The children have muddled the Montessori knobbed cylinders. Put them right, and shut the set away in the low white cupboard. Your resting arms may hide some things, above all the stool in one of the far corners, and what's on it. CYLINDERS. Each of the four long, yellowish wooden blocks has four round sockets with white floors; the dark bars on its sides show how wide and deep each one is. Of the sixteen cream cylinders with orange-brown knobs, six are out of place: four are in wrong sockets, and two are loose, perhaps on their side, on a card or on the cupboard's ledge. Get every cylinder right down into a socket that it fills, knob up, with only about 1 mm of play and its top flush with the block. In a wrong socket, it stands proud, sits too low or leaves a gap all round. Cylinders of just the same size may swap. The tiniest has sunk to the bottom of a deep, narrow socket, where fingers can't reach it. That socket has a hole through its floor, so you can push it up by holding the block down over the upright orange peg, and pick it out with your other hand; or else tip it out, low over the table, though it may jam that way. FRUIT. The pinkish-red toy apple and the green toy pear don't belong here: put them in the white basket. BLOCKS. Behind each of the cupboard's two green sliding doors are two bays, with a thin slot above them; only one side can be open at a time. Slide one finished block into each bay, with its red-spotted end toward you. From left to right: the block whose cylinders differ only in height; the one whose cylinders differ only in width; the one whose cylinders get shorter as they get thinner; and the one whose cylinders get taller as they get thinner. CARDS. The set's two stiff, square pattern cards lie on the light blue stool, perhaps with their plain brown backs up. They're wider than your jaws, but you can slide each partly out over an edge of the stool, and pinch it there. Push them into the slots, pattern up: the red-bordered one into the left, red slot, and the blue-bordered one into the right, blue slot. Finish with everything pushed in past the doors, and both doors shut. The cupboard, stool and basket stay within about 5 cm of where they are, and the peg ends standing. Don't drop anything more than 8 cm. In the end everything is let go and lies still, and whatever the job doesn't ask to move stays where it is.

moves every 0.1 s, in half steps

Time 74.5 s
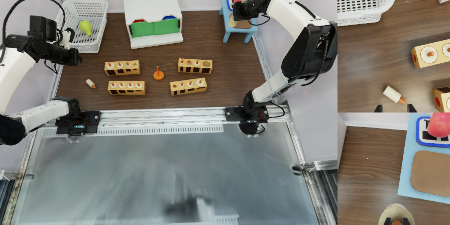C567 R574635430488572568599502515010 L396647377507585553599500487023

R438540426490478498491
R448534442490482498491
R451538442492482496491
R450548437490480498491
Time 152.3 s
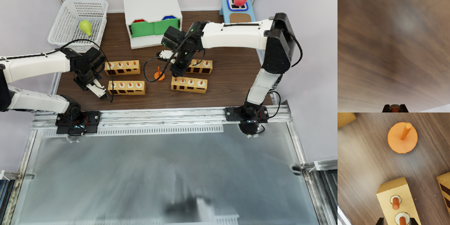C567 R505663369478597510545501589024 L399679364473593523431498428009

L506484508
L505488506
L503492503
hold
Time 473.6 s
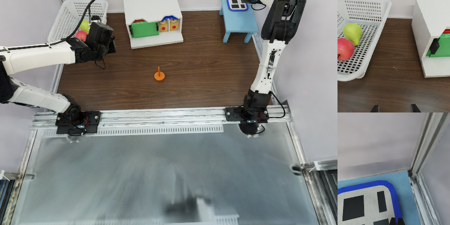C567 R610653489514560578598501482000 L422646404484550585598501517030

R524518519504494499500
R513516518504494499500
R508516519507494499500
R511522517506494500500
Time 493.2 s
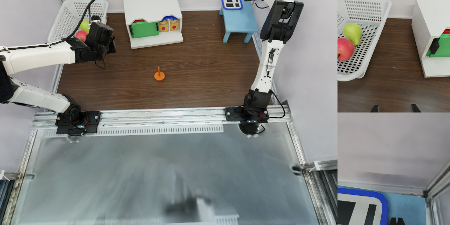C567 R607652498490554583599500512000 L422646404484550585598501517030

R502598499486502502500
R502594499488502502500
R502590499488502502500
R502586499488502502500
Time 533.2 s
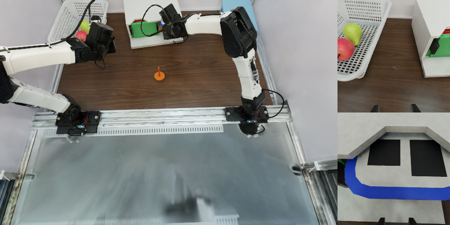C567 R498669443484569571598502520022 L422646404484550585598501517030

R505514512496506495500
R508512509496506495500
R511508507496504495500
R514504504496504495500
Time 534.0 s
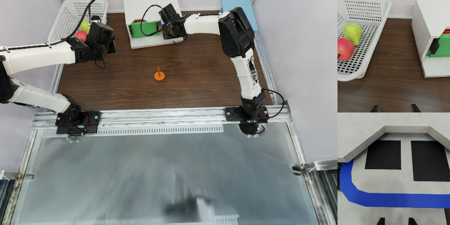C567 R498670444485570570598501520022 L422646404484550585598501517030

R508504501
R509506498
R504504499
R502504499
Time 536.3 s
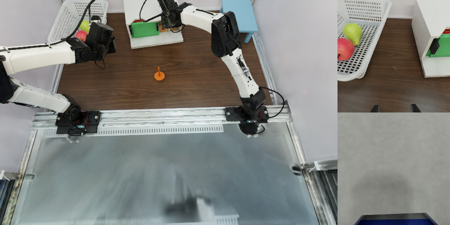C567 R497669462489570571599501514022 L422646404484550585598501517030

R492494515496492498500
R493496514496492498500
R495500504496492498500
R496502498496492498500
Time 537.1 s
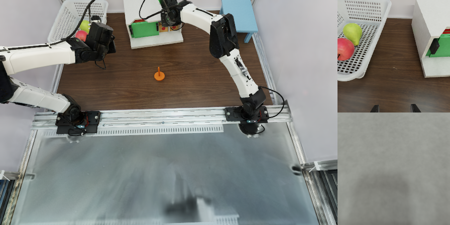C567 R497669464488571570599500516022 L422646404484550585598501517030

R496498498
R496496498
R497496500
R500496500
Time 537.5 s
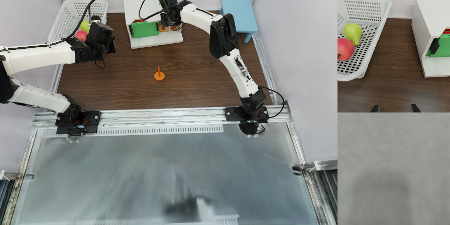C567 R496669464487571569598500519022 L422646404484550585598501517030

R500496500
R500494500
R500494500
R500496500
R500496500
R500496500
R500496500
R500496500
R500496500
R500496500
R500494500
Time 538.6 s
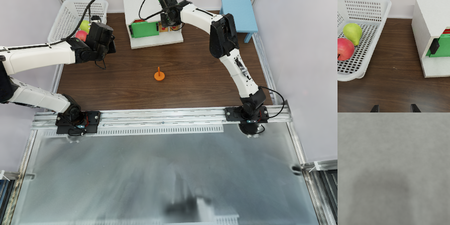C567 R496669464487571569598500519022 L422646404484550585598501517030

R500494500
R500494500
R500494500
R500492500
R500492500
R500494500
R500498500
R500500500
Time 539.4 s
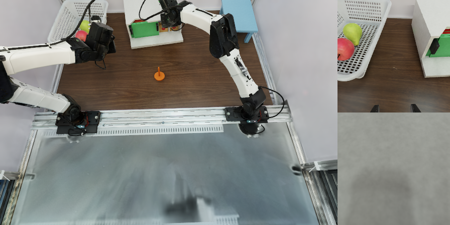C567 R496670464487571569598500519022 L422646404484550585598501517030

hold
R500494500
R500494500
R500492500
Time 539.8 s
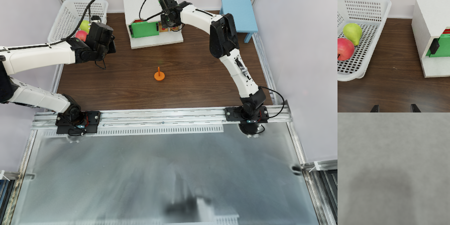C567 R496671464487571569598500519022 L422646404484550585598501517030

R500494500
R500494500
R500494500
R500496500
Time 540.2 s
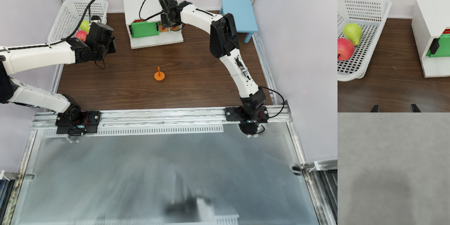C567 R496670464487571569598500519022 L422646404484550585598501517030

hold
hold
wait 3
R503488479
R508474457
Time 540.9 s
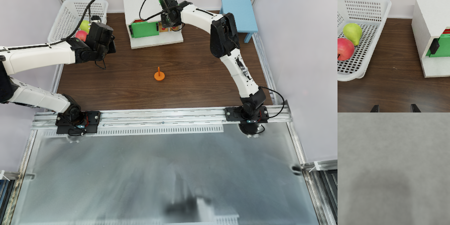C567 R498670463488572569598499518022 L422646404484550585598501517030

R513466432
R507452421
R501458439
R496472446504502505500
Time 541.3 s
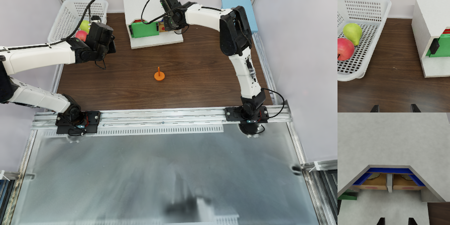C567 R500663451487571569598499519022 L422646404484550585598501517030

R497492453
R506510448
R504508449
R498498470
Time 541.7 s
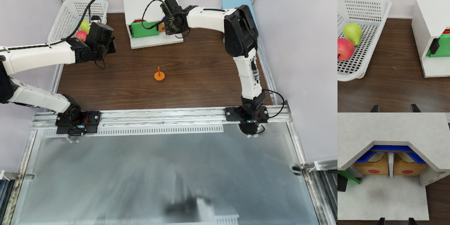C567 R502664443488572568598498518022 L422646404484550585598501517030

R496494477
R497496481
R499504477
R498504476
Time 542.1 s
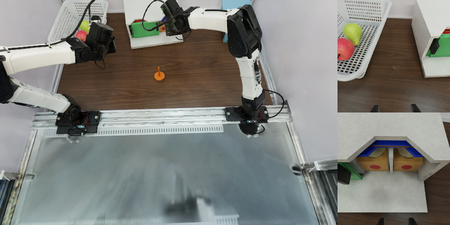C567 R502662440488571569598499518022 L422646404484550585598501517030

R496502477
R498502478
R498502478
R497504484
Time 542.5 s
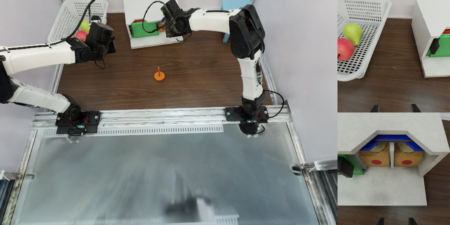C567 R503662438488571569598499518022 L422646404484550585598501517030

R497506490
R496506495
R497508497
R496508495
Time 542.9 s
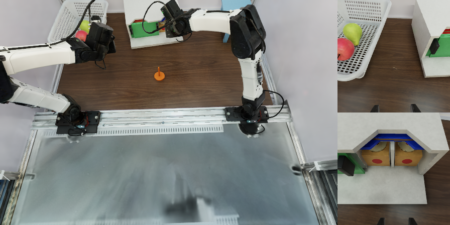C567 R502661437488571569598500518022 L422646404484550585598501517030

R496508495
R497508497
R499508498
R500508500
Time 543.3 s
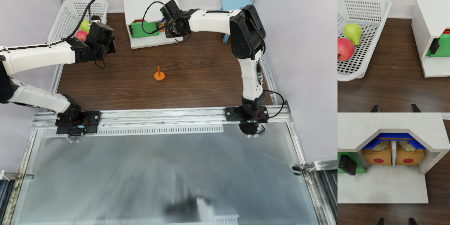C567 R502662436487571570598500518022 L422646404484550585598501517030

R500508500
R500508500
R500508500
R500508500
R500508500
R500508500
R500508500
R500506500
R500506500
R500506500
R500506500
R500506500
R500506500
R500504500
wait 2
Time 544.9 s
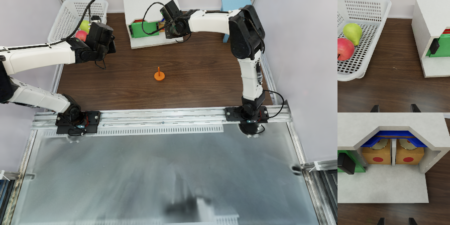C567 R502662436488571569598500518022 L422646404484550585598501517030

hold
R470500504513498503504
R441502508524498504500
R415502514534500506508
R405500517539500509505
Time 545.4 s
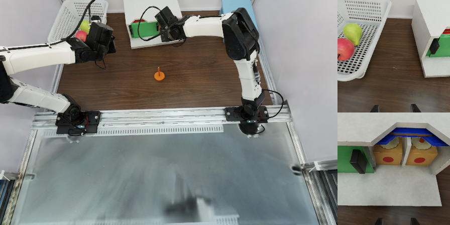C567 R497665436488567573598498519026 L422646404484550585598501517030

R415482527539504512500
R435468544536506514500
R453460553530506514500
R464464554523504512500
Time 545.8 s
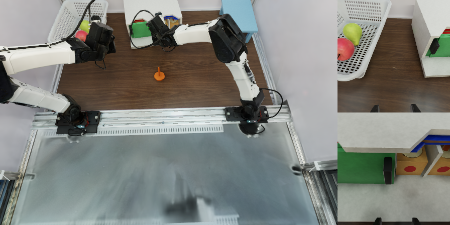C567 R485669439486556581598498518029 L422646404484550585598501517030

R478470539516502507500
R487478534511500504500
R492480530508500504500
R491482533508500504500
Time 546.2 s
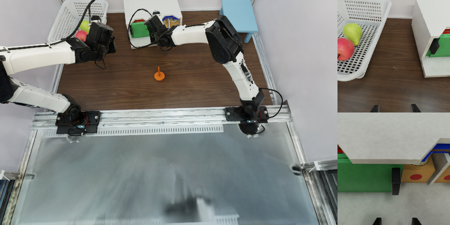C567 R482669441486554583598499517029 L422646404484550585598501517030

R494484534507500505500
R498486535505500503500
R500486537505500503500
R498484535505498503500
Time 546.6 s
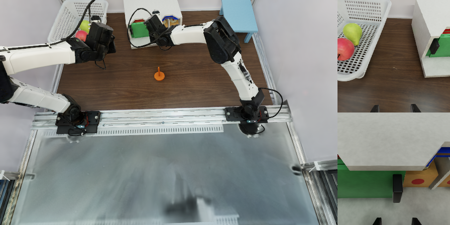C567 R482670444486553584599499517029 L422646404484550585598501517030

R499484527505498503500
R498484520
R496482517504498505500
R496482517504498505500
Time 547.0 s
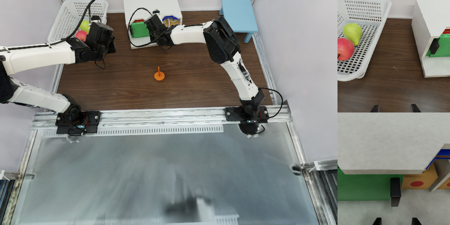C567 R482670445487553584599499517029 L422646404484550585598501517030

R496482517504498505500
R497482515504498505500
R496488511
R497494505
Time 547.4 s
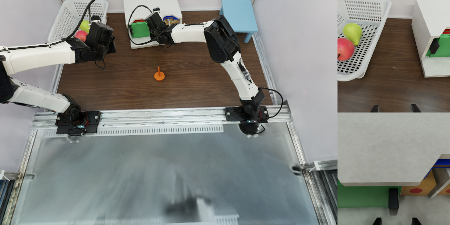C567 R482668447486551585599500517029 L422646404484550585598501517030

R494496500
R496500498
hold
hold
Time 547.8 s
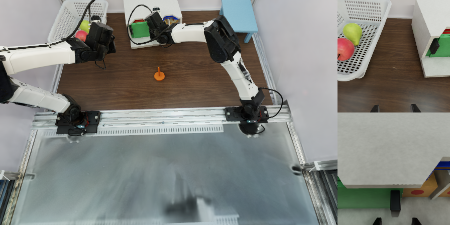C567 R481667447485551585598500517029 L422646404484550585598501517030

hold
R496504508
R494508518
R493512526
R499518530
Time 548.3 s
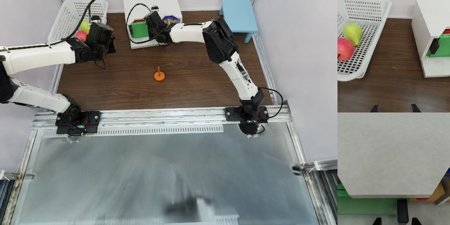C567 R479667449484550585598502518029 L422646404484550585598501517030

R505518522
R509514511496500495500
R508510501495500494478
R506508498496498495478
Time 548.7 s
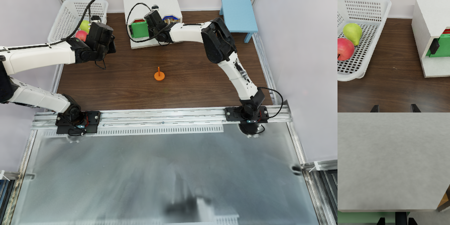C567 R480669452485550585599501517016 L422646404484550585598501517030

R506506498496500495486
R499506496
R499506496
R499506496
R530506501
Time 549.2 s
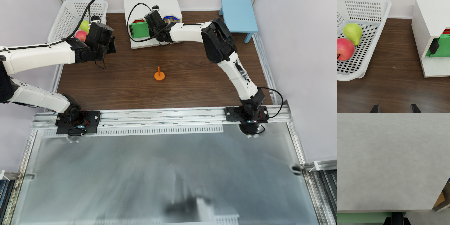C567 R480669452485550585599501517010 L422646404484550585598501517030

R558506506
R587508510
R611508514
R587506510
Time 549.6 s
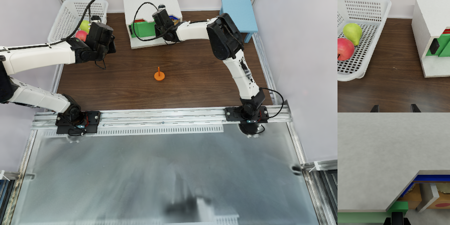C567 R488669454484550585598501518010 L422646404484550585598501517030

R586506509
R587508510
R580508508
R582506507
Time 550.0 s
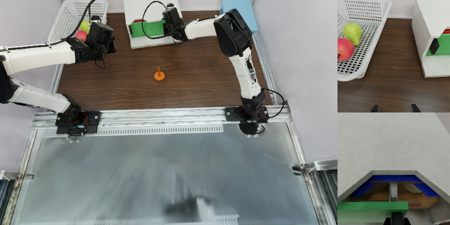C567 R499669456484551585598501518010 L422646404484550585598501517030

R575506505
R576506504
R567506502
R557506499
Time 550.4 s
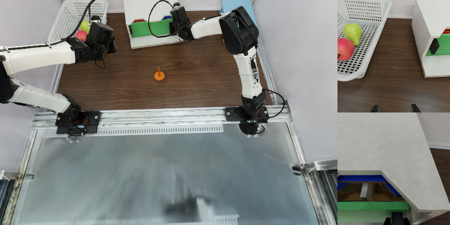C567 R507669457484551585598501518010 L422646404484550585598501517030

R550506497
R550506497
R546508496
R543506495
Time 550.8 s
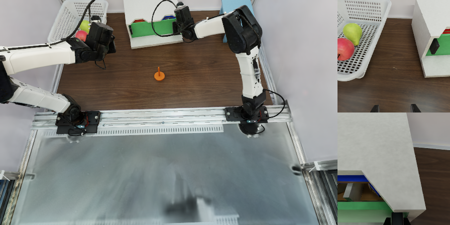C567 R511669458484551585598501518010 L422646404484550585598501517030

R542506494
R547506494
R549506493
R547508494496504495500
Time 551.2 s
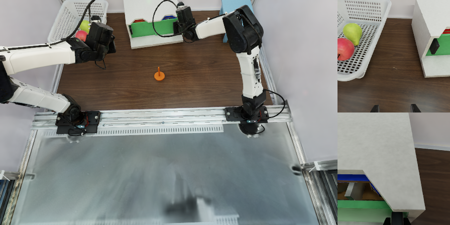C567 R511669458480549585598503521011 L422646404484550585598501517030

R547508494495506494500
R547508494495508494500
R547508494496508493500
R547508494496508493500
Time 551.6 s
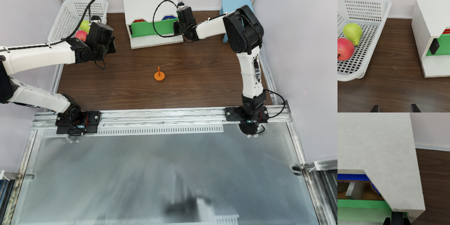C567 R511669458479549585597503522011 L422646404484550585598501517030

R546508493496508493500
R546508493494510492500
R546508493494510492500
R546508493494512492504
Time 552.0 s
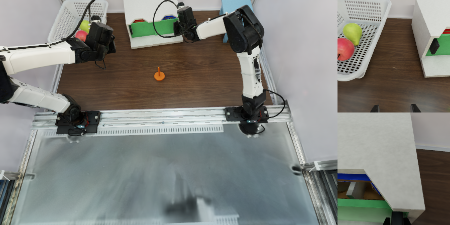C567 R511669458478549585597504523011 L422646404484550585598501517030

R546508493494512492500
R527504498494512492514
R508502501494512492513
R508500501495512491511
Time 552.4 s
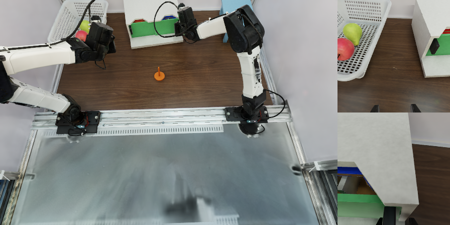C567 R512671457481552583598502522023 L422646404484550585598501517030

R497486505502510496500
R500476482504508499507
R507464458506508500507
R507440431506508500505
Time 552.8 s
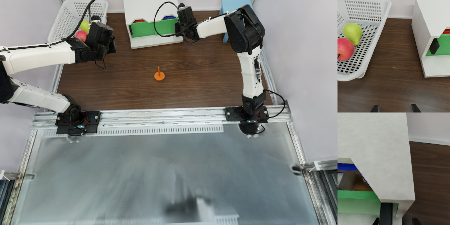C567 R514671455483555582598499521030 L422646404484550585598501517030

R507412408505508503500
R503394414509508505500
R500396422511508507500
R502432449507508505500
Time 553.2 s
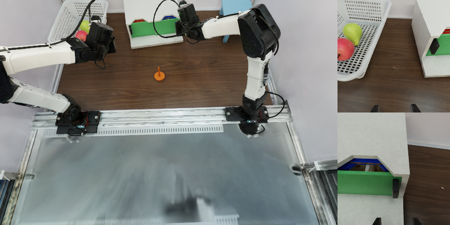C567 R513657444482552583598500521030 L422646404484550585598501517030

R507472468503510503500
R507496484500510500500
R507500486500508500500
R504496489501506502500
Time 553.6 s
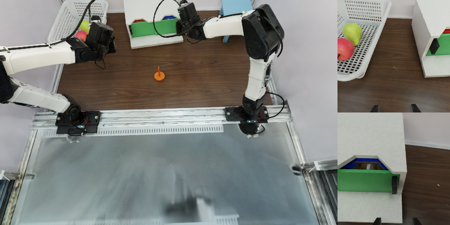C567 R514656442483553583598499520030 L422646404484550585598501517030

R501494489503506503500
R499492490504506502500
R498488494504504502500
R497484497505502503500
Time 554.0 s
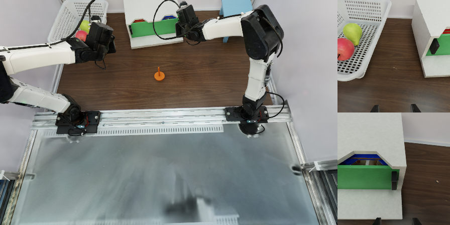C567 R514657440486553584598499518030 L422646404484550585598501517030

R500484503
R501488504
R498492504
R498498504
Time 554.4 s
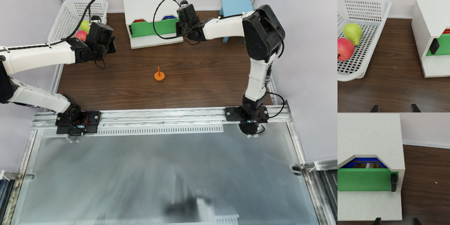C567 R514656440486552584599500517030 L422646404484550585598501517030

hold
hold
hold
hold
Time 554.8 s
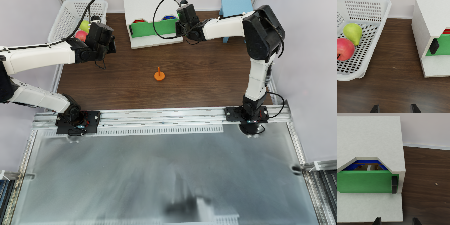C567 R514655441485551585599500517030 L422646404484550585598501517030

R500504500
R500504500
R499504498
R499504498
